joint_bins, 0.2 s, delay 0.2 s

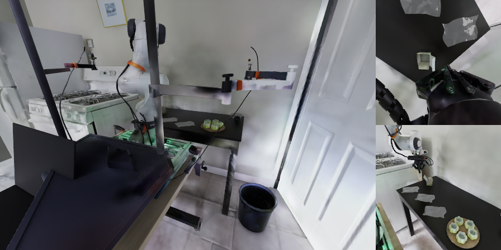R joints 19 23 16 -113 -10 137 -4, 512 348 139, 2 1 -100, -70 71 -1, 0. Camera -618 -512 446, 85 37 -38, 40 -92 0

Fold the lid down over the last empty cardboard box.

128 128 128 128 128 127 128 0
